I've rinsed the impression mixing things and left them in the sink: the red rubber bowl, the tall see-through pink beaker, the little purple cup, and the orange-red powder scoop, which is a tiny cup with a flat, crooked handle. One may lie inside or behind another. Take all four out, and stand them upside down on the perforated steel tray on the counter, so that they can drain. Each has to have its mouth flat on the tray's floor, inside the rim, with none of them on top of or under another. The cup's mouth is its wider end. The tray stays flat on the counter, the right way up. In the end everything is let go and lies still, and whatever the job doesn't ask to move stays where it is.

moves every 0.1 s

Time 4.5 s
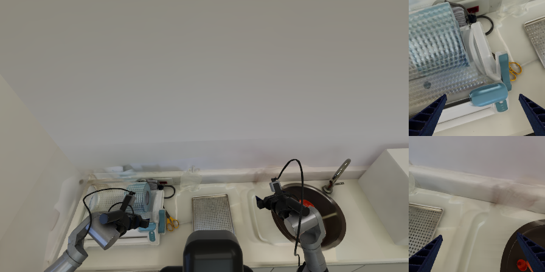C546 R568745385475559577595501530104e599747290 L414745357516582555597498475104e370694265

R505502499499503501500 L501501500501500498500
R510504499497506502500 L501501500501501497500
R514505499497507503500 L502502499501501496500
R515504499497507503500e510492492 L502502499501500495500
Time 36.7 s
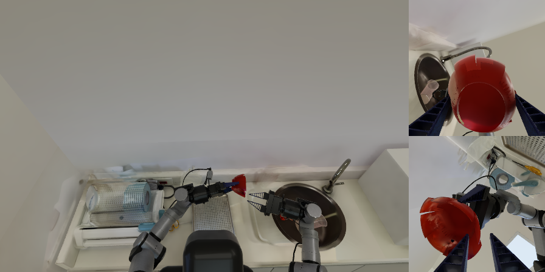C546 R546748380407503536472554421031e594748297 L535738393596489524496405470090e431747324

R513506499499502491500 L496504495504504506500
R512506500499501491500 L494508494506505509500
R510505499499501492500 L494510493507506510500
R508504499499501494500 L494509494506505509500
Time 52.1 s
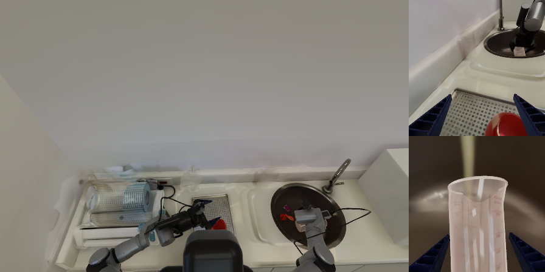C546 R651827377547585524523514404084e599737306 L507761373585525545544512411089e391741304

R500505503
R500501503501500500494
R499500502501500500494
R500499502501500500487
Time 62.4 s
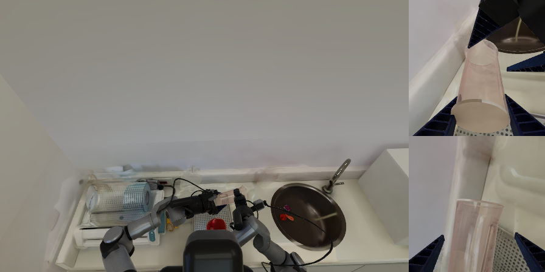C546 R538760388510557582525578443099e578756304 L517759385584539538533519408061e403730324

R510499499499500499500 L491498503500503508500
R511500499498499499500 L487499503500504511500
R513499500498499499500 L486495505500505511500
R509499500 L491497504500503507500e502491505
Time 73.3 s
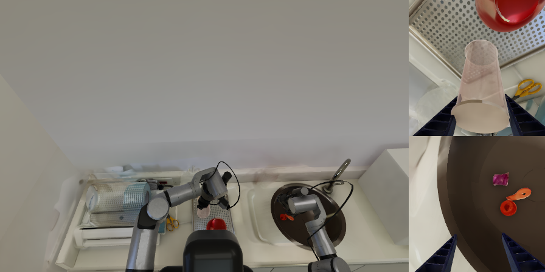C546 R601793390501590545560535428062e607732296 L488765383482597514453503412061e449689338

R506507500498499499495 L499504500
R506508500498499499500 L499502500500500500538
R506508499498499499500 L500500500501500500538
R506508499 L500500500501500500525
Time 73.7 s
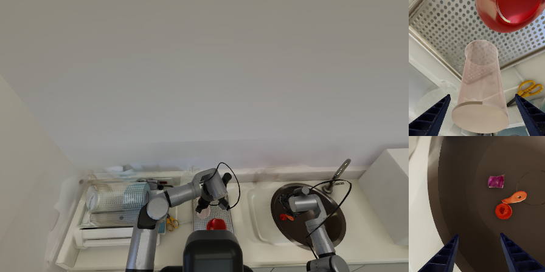C546 R604796390501591542562532428059e606732298 L488766383482597514453504412095e449690338

R505508500498499500500 L499499500500500500506
R505508499497499500500 L500496500499498496500
R505507499498499499500 L501494500498496492500
R505508499498499499500 L502491499497494487500
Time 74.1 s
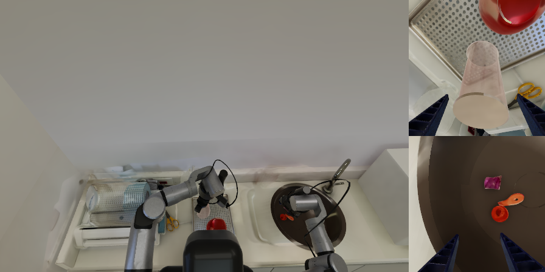C546 R606799390501592539563530429059e605732300 L488764383489599511457506410098e444689338

R506509499 L503488498496493483500
R506508499498499499500 L502486498496493482500
R505509498 L503487497496493483500
R504509499498499499500 L504487496496493483500
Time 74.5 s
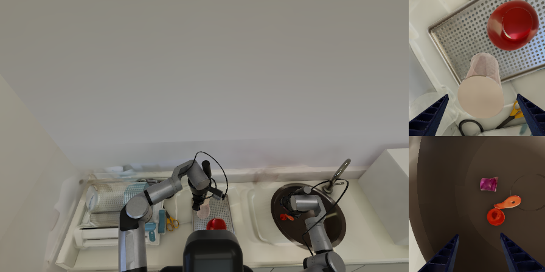C546 R608803389501593537565528429059e604733301 L489759382514599505469509405098e431689338

R505509498498499499500 L504487495496493482500
R504508499498499499500 L503487493496492482494
R504509499498499499500 L504488491496492483494
R504509499498499499500 L505490490496493483487e468516492
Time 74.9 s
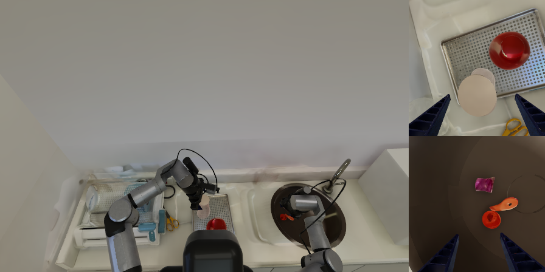C546 R609807389502594535567525430059e603733303 L490753380538592502483509402091e417691335

R504509498498499499500 L505491489496494483489e468519490
R502505499 L503495492497496490494
R502505499499500500500 L503495491498496490489
R503507499498499499500 L506493488497494484494
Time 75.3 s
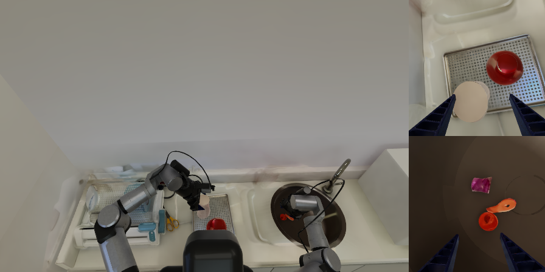C546 R610809388502594533568523430059e602734304 L492751376556583502492507401076e407696332

R502506498 L501497491497496490495
R502505499 L502498490497496491488
R503507498499499500500 L505495488497495486494
R502506498 L501499490498496490495
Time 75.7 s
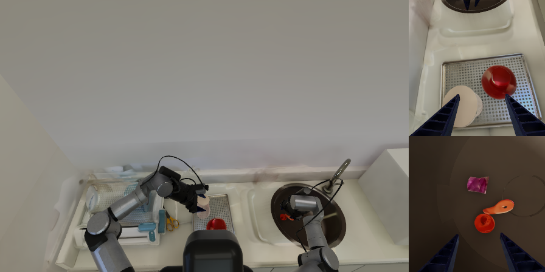C546 R611812388502595531569521430059e601734305 L493749373568573503501503400066e398701327

R501505499499500499500 L502499490498496491488
R500506499 L504497490497496489494
R501506499498499500500 L502500489497496489495
R502504498 L502500493499497494500
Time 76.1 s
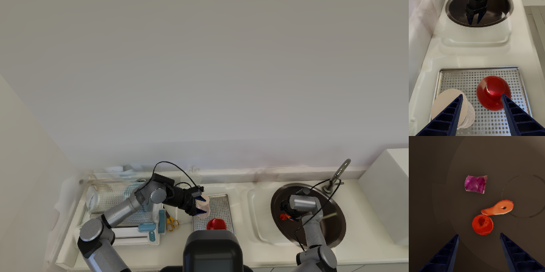C546 R611814387502595530570520431059e599735307 L494749369578563505507499400056e392705322

R501503499 L501500493498498495494
R500504498 L503498492498497492493e491512490
R500504498499500499500 L501500492498497492495e490514488
R501504498 L502499492499497493500
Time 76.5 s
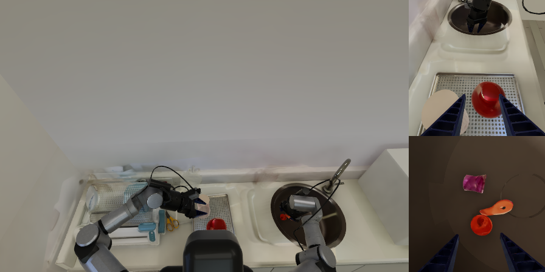C546 R611816387502596529570519431059e599735307 L495749367584555507511496401049e388709318

R501503499 L501499494499497494500
R501502500 L501499493498498495500
R501502500 L501499495498498495500
L502498495499499495500
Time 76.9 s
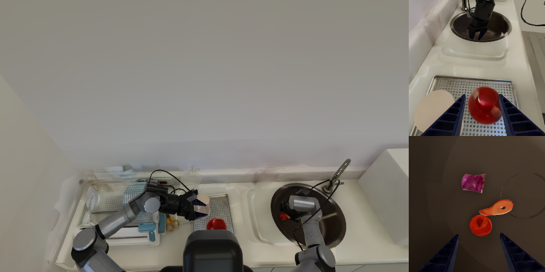C546 R611816387502596529570519431059e599735307 L495748365587548509514493401049e386711315

R501501499499499500500 L501499495499499496500
L501499495499498496500
R500501499 L501499495499498496500
R500502499 L501499494499498496500
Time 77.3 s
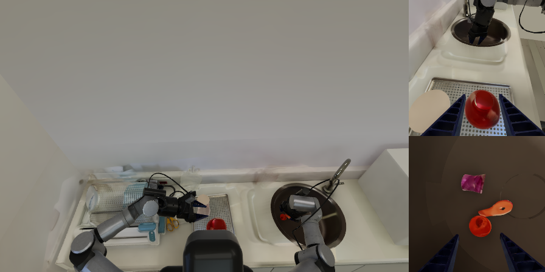C546 R611817387502596528570518431059e598735308 L495748363590543511516490402049e384713312

R500502499 L501498495499498495500
R500502499 L501498495499499495500
R500502499 L500498496499499496500
R501503499499500499500 L500497496499498496500
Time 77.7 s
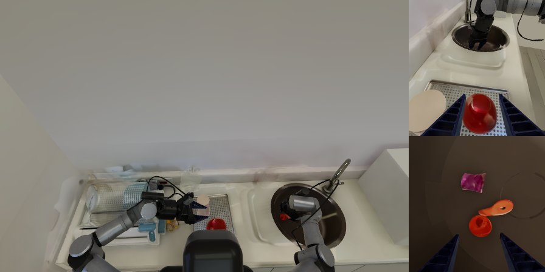C546 R611817387502596528570518431059e598735308 L495748362592537512518488402049e383715310

R501504498 L500496496499498496500e497512491
L500498496e499512494
L501499497
L501499498
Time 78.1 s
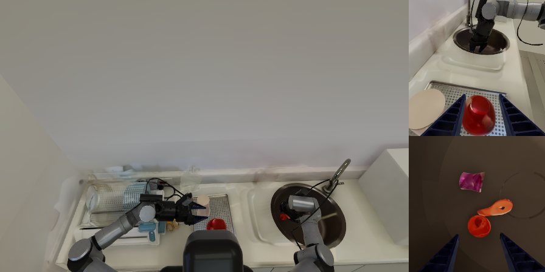C546 R611818386503596527570517431059e598735308 L495747362593535514519487403049e382718308

L502499498
L502499498
hold
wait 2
R499509501500499500493
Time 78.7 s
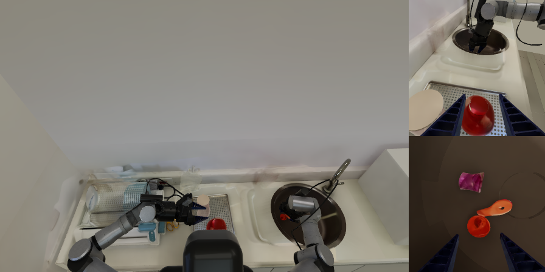C546 R611819386503596527571517431057e597736309 L495747361593535513519486403049e382718308

R498517503499499500493
R498519503
R499517504500501499500
R499513502
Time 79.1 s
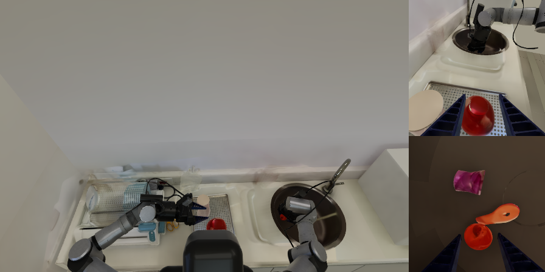C546 R610827387504596526571516431052e593738312 L495747361593535513519487403049e382718308

R498508502
R500502502500500500460
R500500501500500500460
R500499501500499500463
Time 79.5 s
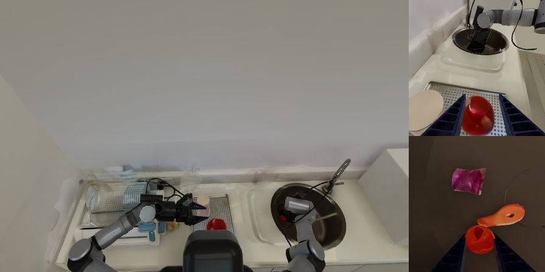C546 R610828387504596526570516431038e592738313 L495747361593535513519487403049e382718308

R500499501500499500463
R500499501500500500463
R499487500501499502490
R499475499501499504490
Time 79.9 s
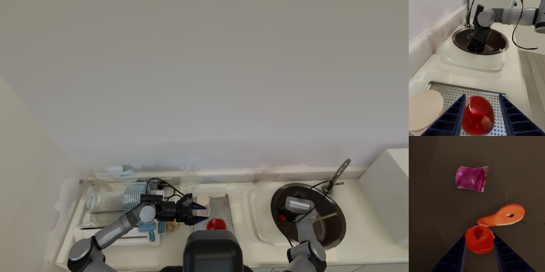C546 R609825387501596526571518432038e594737312 L495747361593535513519487403049e382718308

R499458498501498510490
R494447497502495517490
R492443497503495518490
R487445495502496518490
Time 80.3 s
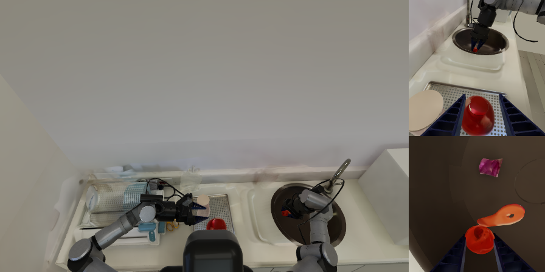C546 R605804385477593527569536437038e600730309 L495747361593535513519487403049e382718308

R480448494503496518490
R475451493503496518490
R466459490502495518490
R460465490502495518490
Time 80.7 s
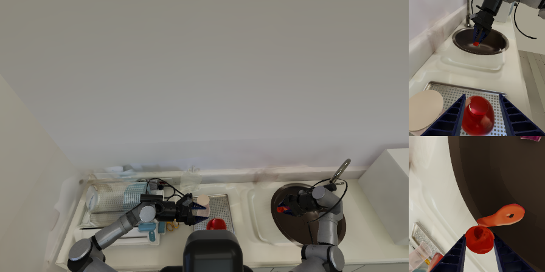C546 R592785382450582528560556443037e603728307 L495747361593535513519487403049e382718308

R463476490502495516490
R467485491502496513490
R468489492501497512490
R481493495501498507490
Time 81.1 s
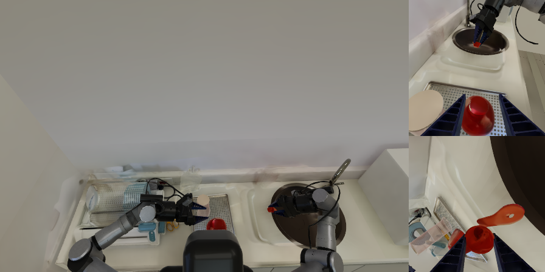C546 R578779379435571527551568447037e603732304 L495747361593535513519487403049e382718308

R480495495501498508490e503502493
R470493493502497511490e502505491
R468496490501496511490
R480497494501498507490
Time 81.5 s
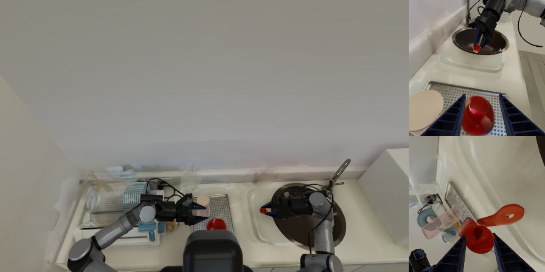C546 R567776376424560526543576450037e602735301 L495747361593535513519487403049e382718308

R481497495501498507490
R471494494501497511490
R465495492501496513490
R467494492502496513490e494511495
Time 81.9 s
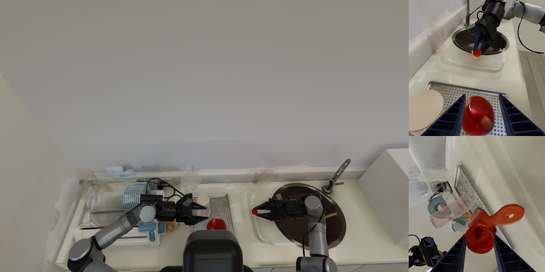C546 R554774374414546523532583454037e599741300 L495747361593535513519487403049e382718308

R467494492502497513490e494511495
R467497492501497511490
R466495492501496512490
R467492492502496513490
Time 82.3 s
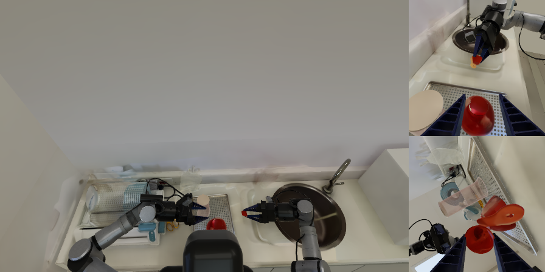C546 R540771371406529520518588457037e595746299 L495747361593535513519487403049e382718308

R468492492501496513490
R468490492501496512490
R468488493502497513490
R469487493502497513490
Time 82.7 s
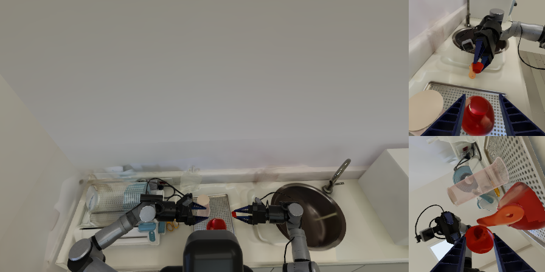C546 R527767368402510515503591459037e588753299 L495747361593535513519487403049e382718308

R471486493501497512490
R470482493502496513490e487508502
R472482493502496512490
R469478493501496514490
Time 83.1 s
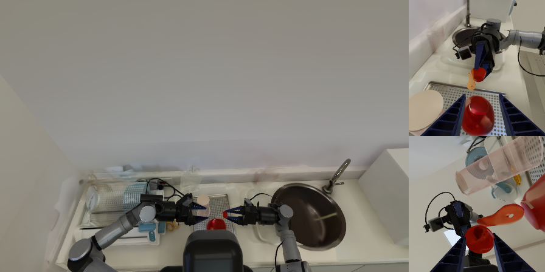C546 R514760365401491510488591460037e581757300 L495747361593535513519487403049e382718308

R465469492502496518490
R472472494503496515490
R482478496502497511490
R492488498501498505490
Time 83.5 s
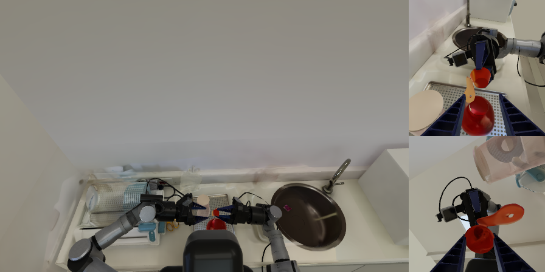C546 R504750363404472504473588462037e573760301 L495747361593535513519487403049e382718308

R498497499
hold
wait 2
L505502501500499499500
L511503502501499498500
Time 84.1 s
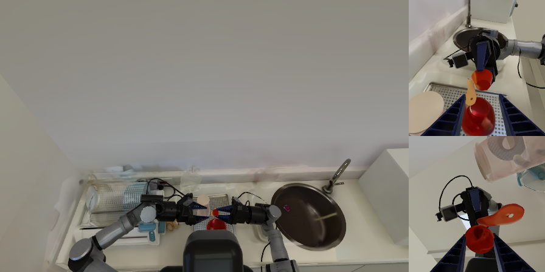C546 R504749363404472504473588462037e573760301 L497747361593534514520487403049e382719308

L512504501
L512504502500499498500
L513504503500499497500
L511504502
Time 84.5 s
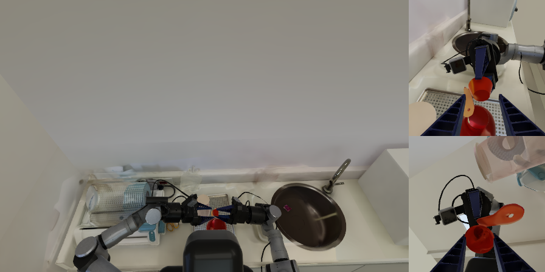C546 R504749363404472504473588462037e573760301 L502748362594531515520487403049e385722310

L508503502
L507503503
L504502502500499500460
L500501501500499500460
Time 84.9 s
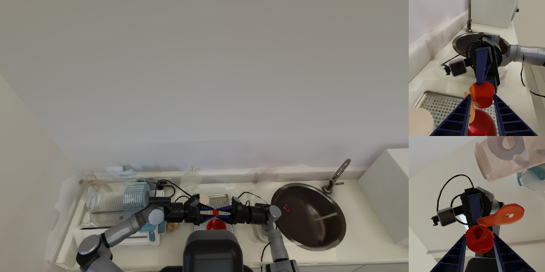C546 R504749363404472503473588462037e573760301 L505749363594530515520487403033e386722312

L499501500500500500467
L499501500500500500469
L499501500500500500469
L499501500500500500469
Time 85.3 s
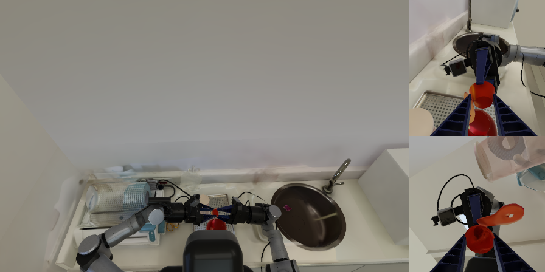C546 R504749363404472503473588462037e573760301 L505749363594530516520487403033e386723312

hold
hold
R500500501500501500518
R500500501500501500518
R500500500500500500515
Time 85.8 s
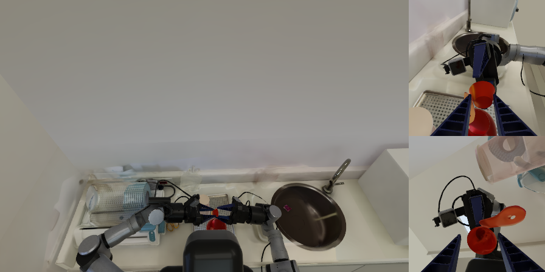C546 R504749363404472505472588462053e573760301 L505750362594530515520487403033e386723312

hold
hold
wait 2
R504501501498501500500
R509503502496503500500
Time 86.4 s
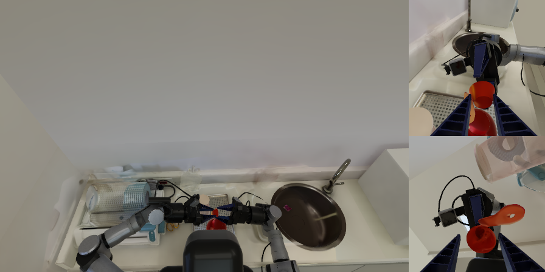C546 R505750363404472505472588461054e574760300 L505749362594530515520487403033e386723312

R513504504496505499500e512500489
R514504505496505499500e513499489
R513505504495505499500
R509504502496503499500
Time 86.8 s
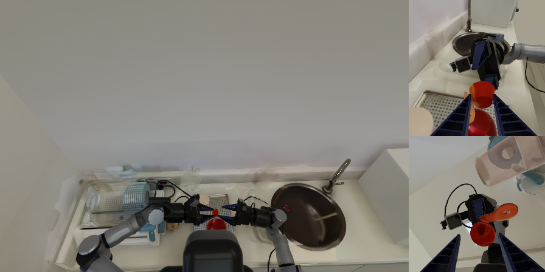C546 R510751365404474514470585457054e577761296 L505749362594530515520487403033e386722312

R510502503497503499500 L499502499501501502490
R512502505496504499500 L497503497502503504490
R514504505495505499500 L497504496502504505490
R511502503497504500500 L498503498501502503490
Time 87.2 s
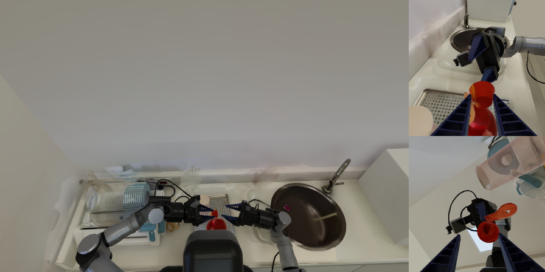C546 R514752367405476520469583454054e580760293 L504750361593534513517490402033e386721313

R511502503497504500500 L496506497502503505490
R512503505496505499500 L494509495503506508490
R514503505496505499500 L494509495504507509490e504498505
R510502503497503499500 L496506497503505506490e503500504
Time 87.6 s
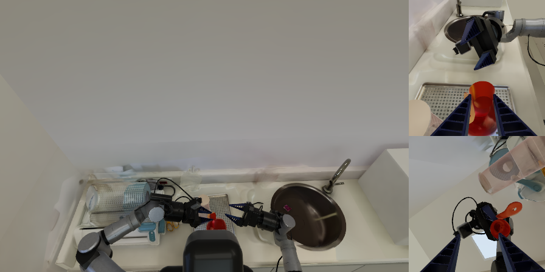C546 R519753368406478527467581451054e582760290 L501754360590543508511496401033e387719314

R511502504496503499500 L498505497502504505490
R513503505496505499500 L496508496503506508490
R514503506496505499500 L495509495503507509490
R510502504497503499500 L497506497502504506490
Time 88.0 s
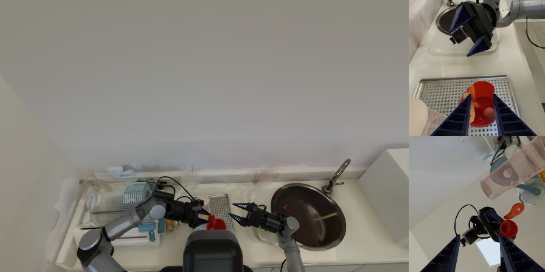C546 R523755370408481533465579449054e584760287 L499757358585552503503500400033e388717316

R511502504497504499500 L498507496503504506490
R513503505495505499500 L496509494503506508490
R514503505495505499500 L496509494503507509490
R510502503497503500500 L498507497503505506490
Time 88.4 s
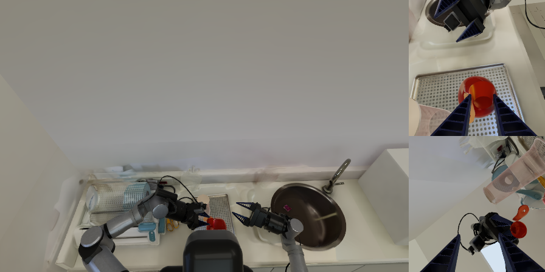C546 R528756372409484539463576446054e586759284 L498760356580561499495504400033e390715319

R510502504497503500500 L498507497503505506490e505502505
R513503506496505499500 L496509495503506508490
R515504506495506498500 L497507495503507508490
R511503503497503499500 L497506497502505506490
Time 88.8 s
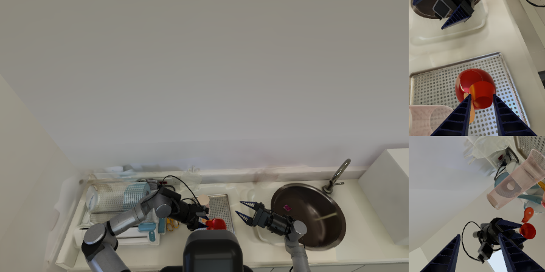C546 R533757374412487545461573444054e588758281 L496764355573569495486508401033e392715321

R510503503497503499500 L497507497503505506490
R513503505496504499500 L496509496504506508490
R514503505496505499500 L497508495503507509490
R510503504497504499500 L498506496502505506490
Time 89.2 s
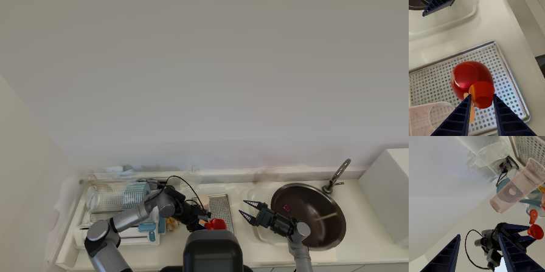C546 R537758375414491551458570442054e590757279 L494767353565576493478510403033e395713324

R510503504496504499500 L498506498503505506490
R513503505496504499500 L496509496503506508490
R514504505496504499500 L497509495503507508490
R511503504496504499500 L498507497503505506490
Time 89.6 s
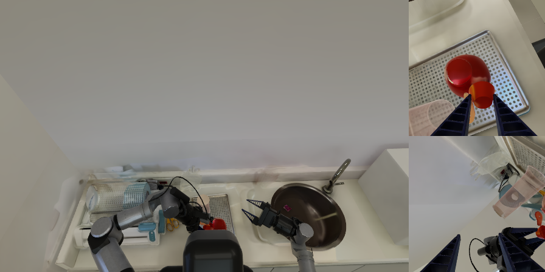C546 R542759377417495556456567440054e592756278 L493770352556582492469512406033e398711326

R511504504496504499500 L498506497503505507490
R513504505496504499500 L497508495503506508490
R514504505496505499500 L497508495503506508490e511502507
R511504504497504499500 L497506497502505507490e509503506
